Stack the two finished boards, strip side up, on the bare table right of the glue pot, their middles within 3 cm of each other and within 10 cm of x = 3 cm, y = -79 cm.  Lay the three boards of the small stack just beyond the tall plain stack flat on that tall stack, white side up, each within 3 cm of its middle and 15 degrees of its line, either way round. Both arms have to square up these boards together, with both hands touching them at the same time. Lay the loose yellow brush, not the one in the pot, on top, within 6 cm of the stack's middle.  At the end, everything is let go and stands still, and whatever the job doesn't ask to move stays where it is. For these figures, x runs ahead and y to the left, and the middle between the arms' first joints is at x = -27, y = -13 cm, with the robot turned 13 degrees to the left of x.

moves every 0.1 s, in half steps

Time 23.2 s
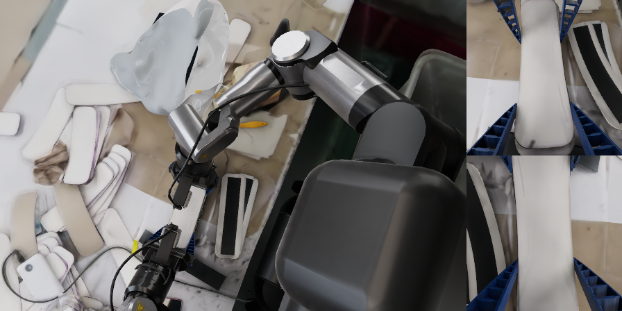C579 R471748273490594469405500532073e532664325 L461746243522573565595500468073e471663146

hold
hold
hold
R499498498500500500516 L500500500500500500516
R499498498500500500516 L500500500500500500516
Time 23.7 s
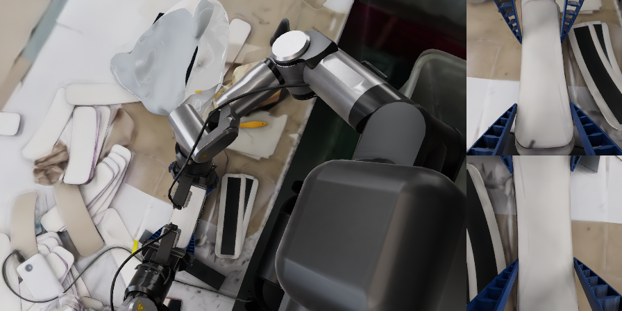C579 R471748272490594468405500532080e532664325 L461746243521573565595500468080e471663146

R499500498500500500513 L500500500500500500513
R497500504
R500500504
R500502504
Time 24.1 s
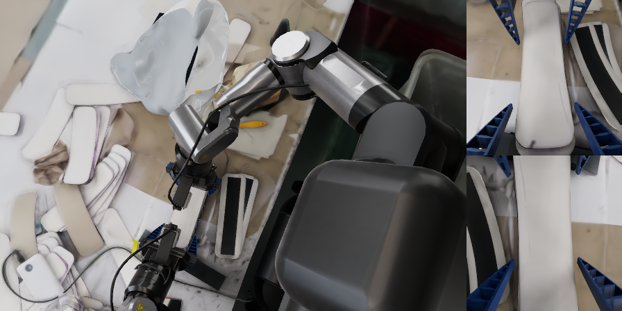C579 R471748272490594468405500532087e532663326 L461745243521573565595500469087e471663146

hold
R504456507500498500500 L492468479
R506410513503496501500 L482436460
R511408537507482505500 L463424452496500502500
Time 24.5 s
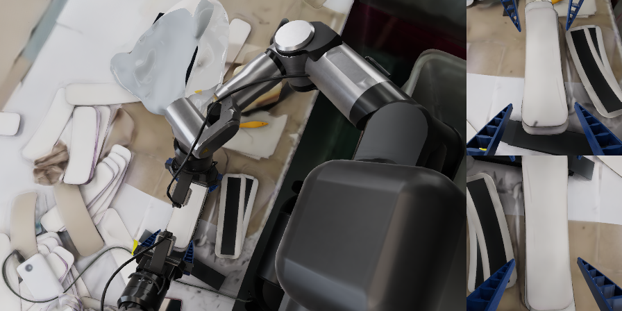C579 R472737274491595469404500528087e533659329 L458738237522573564595500468087e471657141

R526430556511468508500 L459428453495500503500
R536442572512464507500 L454426456
R536442573512464507500 L455428455496498502500
R537444575514466506460 L455428453
